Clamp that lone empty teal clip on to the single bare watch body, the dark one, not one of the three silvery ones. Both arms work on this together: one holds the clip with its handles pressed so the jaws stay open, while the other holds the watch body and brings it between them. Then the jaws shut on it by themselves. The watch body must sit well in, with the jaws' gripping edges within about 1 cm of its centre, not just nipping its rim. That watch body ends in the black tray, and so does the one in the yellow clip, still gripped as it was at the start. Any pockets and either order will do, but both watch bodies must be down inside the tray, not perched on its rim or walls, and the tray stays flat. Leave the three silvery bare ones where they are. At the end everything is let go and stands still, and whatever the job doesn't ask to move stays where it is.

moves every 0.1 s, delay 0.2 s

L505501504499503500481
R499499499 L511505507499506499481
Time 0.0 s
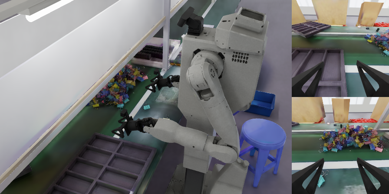C534 R502794719414535537539500592089e646784651 L455794603413536534536498593089e605784550

R498498500 L521507513497512498491
L529511517496515497500
R499498500 L533512518495517497500
R499499499 L532512518495517498500
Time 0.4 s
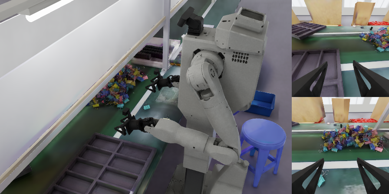C534 R502794719414535537539500592089e646784651 L460794608417536543546499589069e605783544

L522509511496512498500
L522509511496512498500
L528509516496515498500
L524508513497512498500
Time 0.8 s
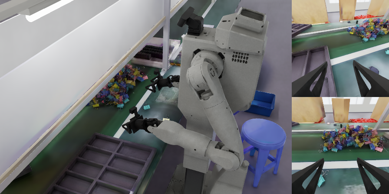C534 R502794719414535537539500592089e646784651 L471796616430540559565503576069e604779531

L523510511496511498500
L526509515496514499500
L523508514497512498500
L521508511496512499500
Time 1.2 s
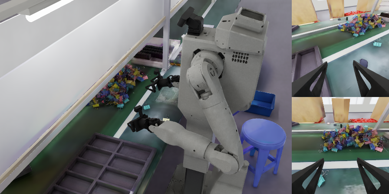C534 R502794719414535537539500592089e646784651 L480798622442544568577504563069e602777523

L524509514496514499500
L522508514497512498500
L519507511496512499500
L523507514495515499500
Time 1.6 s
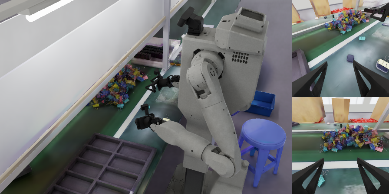C534 R502794719414535537539500592089e646784651 L492801629457547577588504547069e597775516

L521507513497512499500
L518507512497511499500
L523508514496514499500
L520506514497512499500
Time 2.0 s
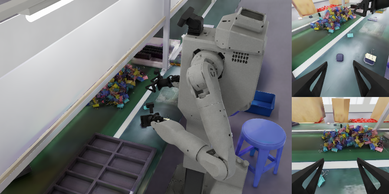C534 R502794719414535537539500592089e646784651 L501803635472551581595505530069e590774511

L516508511496511500500
L521509514495514499500
L520508513496512498500
L515507512497511500500
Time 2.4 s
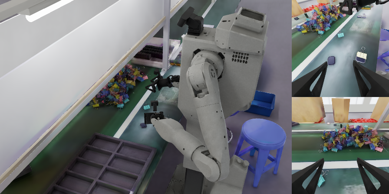C534 R502794719414535537539500592089e646784651 L511804641488554583599504511069e582775509

L519509515496514500500
L519508513496512499500
L511506511497509500500
L511508510497509500500
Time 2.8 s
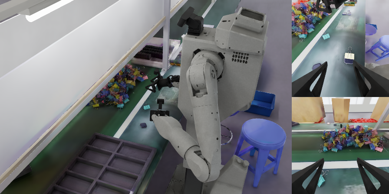C534 R502794719414535537539500592089e646784651 L522806648506557582600502491069e573776509

L516510511497510498500
L506507507498505500500
L502508505498503500500
L504510504498503500500
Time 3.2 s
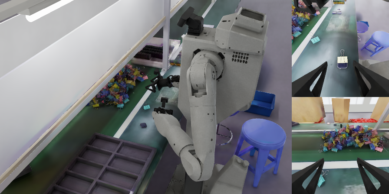C534 R502794719414535537539500592089e646784651 L528808652518559579597501477069e566778511

L505510505498503499500
L504509504498502499500
L502508504499502500500
L501506502
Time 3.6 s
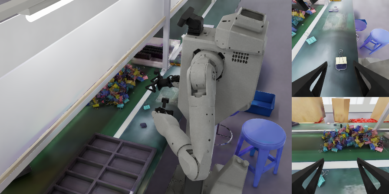C534 R502794719414535537539500592089e646784651 L530810653521561577596501473069e564779513

L501507502
L500508502
L500509502
L500507501
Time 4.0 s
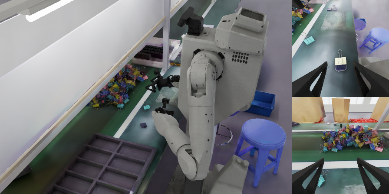C534 R502794719414535537539500592089e646784651 L531812654522561576596501471069e563780514

L499504501
L499503501
L499503500
L499503500
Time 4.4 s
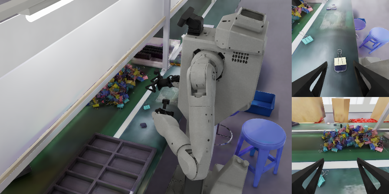C534 R502794719414535537539500592089e646784651 L531813655522561576596501471069e563780514

L499503500
L500503500
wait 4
L500504499
L499507498500499500500
L499512497499498500500
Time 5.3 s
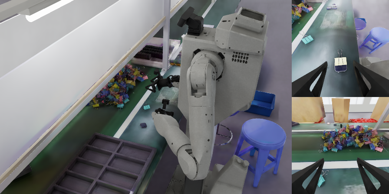C534 R502794719414535537539500592089e646784651 L531814655522561576596501471069e563780514

L501516497499497499500
L501511498
L502510500
L501510501
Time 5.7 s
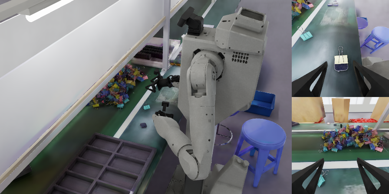C534 R502794719414535537539500592089e646784651 L530819654520562576597500474069e565780514

L500510501
L500508501
L500507502
L501507502
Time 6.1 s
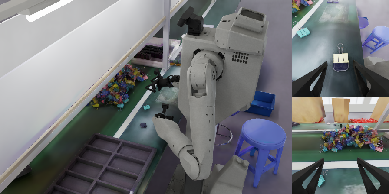C534 R502794719414535537539500592089e646784651 L530823654520562576597500475069e566780515

L501505501
L500504501
L500504502
L500503502500499501460
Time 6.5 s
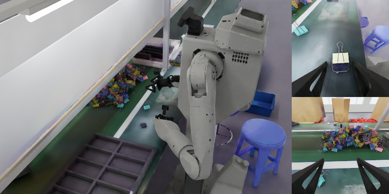C534 R502794719414535537539500592089e646784651 L531825655520562576597500475069e567781516

L500501501500499501460
L501499500501500500460
L500499500501500500460
L500499500500500500460
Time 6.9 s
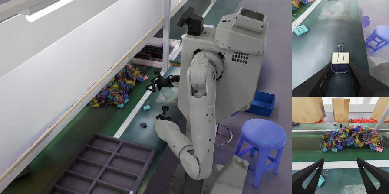C534 R502794719414535537539500592089e646784651 L530826655519562576597501476045e567781516

L501499500500500499460
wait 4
L501494500
L500487500
L500476499
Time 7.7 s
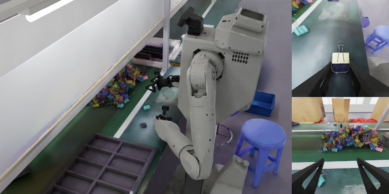C534 R502794719414535537539500592089e646784651 L531826655519562576597500476045e567781516

L499467499
L494468491500497501490
L490473482499494501490
L486485472498491500490
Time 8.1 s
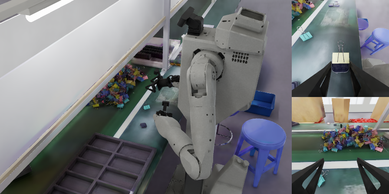C534 R502794719414535537539500592089e646784651 L531816656519561577597500476045e567780515

L486493468498490499490
L488498469498491499490
L489500469498491499490
L487499468498490499490
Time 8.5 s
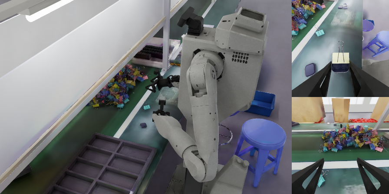C534 R502794719414535537539500592089e646784651 L523810646509563577599500489045e571776508

L486500466498489499490
L494501479499494499490
L495501479499494499490
L489498474499491499490
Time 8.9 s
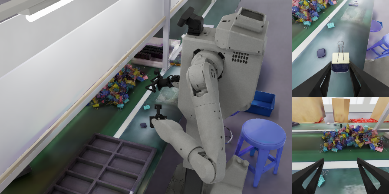C534 R502794719414535537539500592089e646784651 L517810633498564576600499504045e578770502

L482498466498488500490
L494501479498494499490
L495500480499494499490
L488498475499491499490
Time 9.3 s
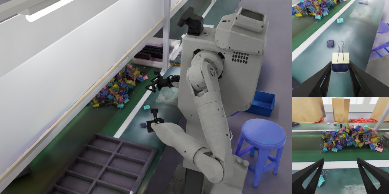C534 R502794719414535537539500592089e646784651 L511810623489566574599499516045e585765498

L482498466498488500490
L493500481499494499490
L495499482500494499490
L488498475499491499490
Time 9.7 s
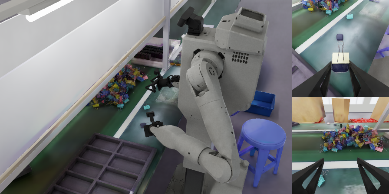C534 R502794719414535537539500592089e646784651 L505809612480568571596499528045e590762495

L482498466498488500490
L492500481499493499490
L493500482500493499490
L487499475499491499490
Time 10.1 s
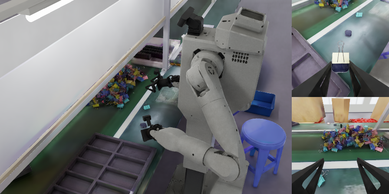C534 R502794719414535537539500592089e646784651 L499809601472569566591499540045e596759495

L482498466498489499490
L491500480499493499490
L492501481499493499490
L488500474499491499490
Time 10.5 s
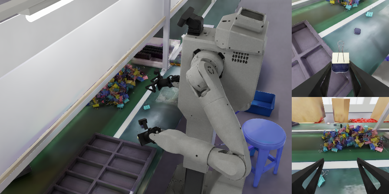C534 R502794719414535537539500592089e646784651 L494808593465570563587499550045e601758496

L482499466498488500490
L489501479498492500490e512505513
L491501481499493499490e511507515
L487500475500491499490
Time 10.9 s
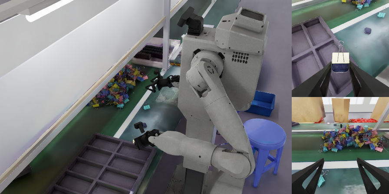C534 R502794719414535537539500592089e646784651 L488807583458571556580500560045e605758499

L480498466499488500490
L488500478498492500490
L489500481499493499490
L486500477499492499490e503511516
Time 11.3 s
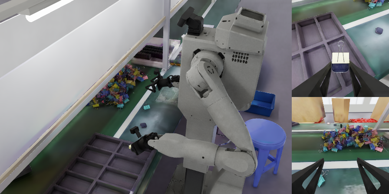C534 R502794719414535537539500592089e646784651 L483807573452572550572500570045e609760503

L484499475499491500490e503513519
L487500481499493501490
L492503488500495500490
L493504489500496500490
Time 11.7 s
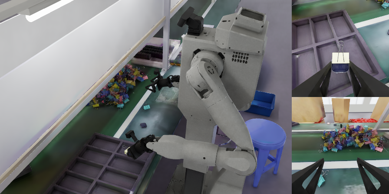C534 R502794719414535537539500592089e646784651 L478807563447574542563500578045e610763508

L492504488499496500490
L493503491500497500490e500508512
L494502493500497500490e500509513
L495501495
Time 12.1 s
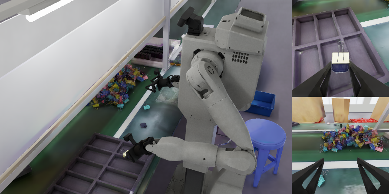C534 R502794719414535537539500592089e646784651 L476809560446574540560500580045e610765510

L497503497
L497505497
L497507497499499501490
L497503499e501505508
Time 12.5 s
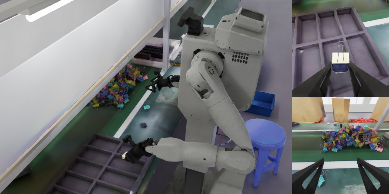C534 R502794719414535537539500592089e646784651 L475810558446574539558499582045e611767513

L497500499e500504507
L498499501
hold
hold
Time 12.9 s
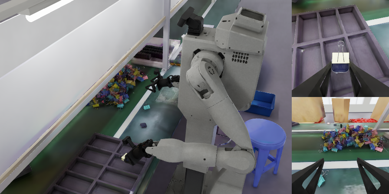C534 R502794719414535537539500592089e646784651 L474812557445574538557501582045e611767515

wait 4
L501504501
L501507502
L502513502
L502515503
L501512501e503506512
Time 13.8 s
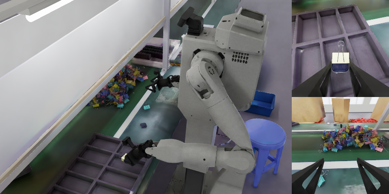C534 R502794719414535537539500592089e646784651 L474813558444574538557501582045e611768516

L500509499e502506513
L500508501
L500508501
L500508500
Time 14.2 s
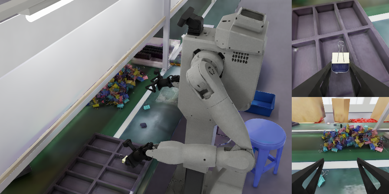C534 R502794719414535537539500592089e646784651 L475818559444574538557501582045e612770519

L500505500
L500505500
L500506500e501505510
L500505500e502505511
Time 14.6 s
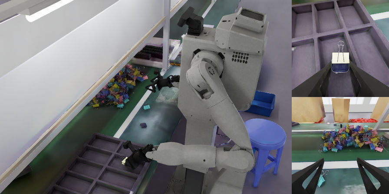C534 R502794719414535537539500592089e646784651 L474820558444574538557501582045e612770520

L500502501
hold
hold
hold
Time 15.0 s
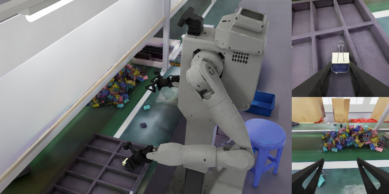C534 R502794719414535537539500592089e646784651 L475822559444574538557501582045e612771523

R500500500498498499475 L500499500501499500514
R501500500496495498475 L500499500501499500510
R502501501493491496488 L500498500500500500509
R503499504492489496500
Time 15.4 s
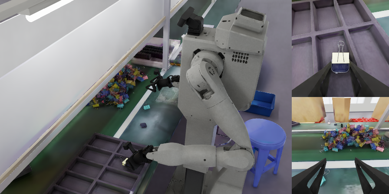C534 R502795718413537534537502593069e646784652 L475822559444574538557501582049e612771523

R502498504491487495500 L500493500e501502506
R502499502490485494500 L501486500e502502507
R502499503490485494500 L499475500500499500517
R502500504491487495500 L500473502501500500517
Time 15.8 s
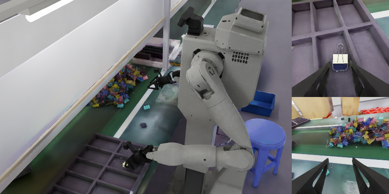C534 R503795718412545513521514597064e648784663 L475821558445574538557501582053e612772523

R501502503495492496500e504496536 L500481501500500500510
R502502503494490496500e504493542 L501486500
R504502502491487495500 L502486500e502501505
R502503504494491496500 L502491500e502502507
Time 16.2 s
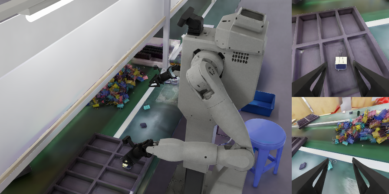C534 R504795718414550492506526596064e648784678 L474812559444573538557501582069e612772524

R501500507495492496500e500490541 L500495499
R503501500491487495500e501485552
R505503501489483493500e499479563
R504502507489484492500e495476566
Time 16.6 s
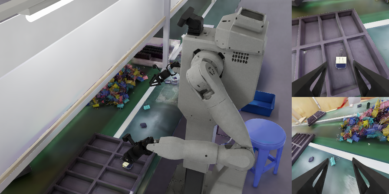C534 R505795718419552474494537593064e648781692 L474808558444574538557501582069e612772524

R504501508489484492500e492473566 Le502504510
R504502506488483493500e489469566 Le502504511
R505502506488482493500e486465566
R505502508488482492500e482462566
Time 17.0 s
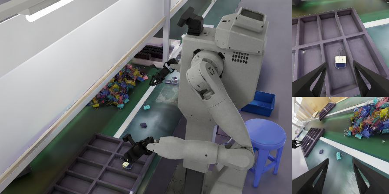C534 R507796717432551448478553582064e647772716 L475808559445574538557500582069e613773526

R505500509488481492500e477459565
R504499510487481492500e472458562
R504499512487481492500e467459558 Le501504511
R503498514487482493500e463463551 Le501505512
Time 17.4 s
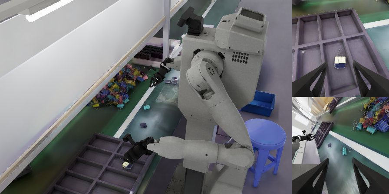C534 R509797716447547429468566568064e643763732 L475808559444574538557500582069e613773528

R502496515488483493500e462469541
R501495514489484494500e462476533
R500495512491486495500e467481525
R499496510492489496500e471485519
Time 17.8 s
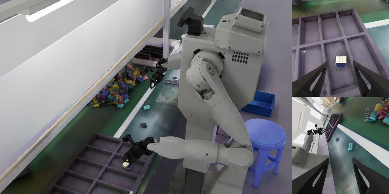C534 R511798717467538414462578549064e633753746 L474808558444574538557501582069e613774530

R498496510496494498500e481490513 Le501503509
R496496509 Le501503509
R497496506
R499499503
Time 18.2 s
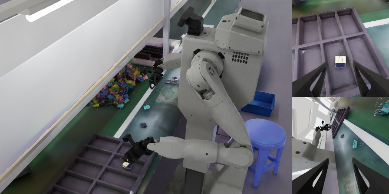C534 R511797718479531407461584537064e625750752 L475808559445574538557500582069e613775531

hold
L500500501e500501503
L497501506501501501500e498502503
L494501514502501502500e495504502
